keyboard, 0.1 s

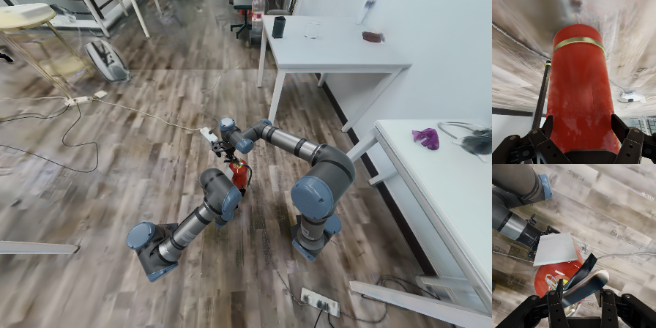R -73 817 525, 0 100 0, -48 0 88, 50. L -33 1097 463, 16 51 85, -98 -1 19, 88. Camera 1287, 3 86 52, 100 -3 0

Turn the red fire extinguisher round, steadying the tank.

R> r1 s1 q1 x1 L> d1 q1
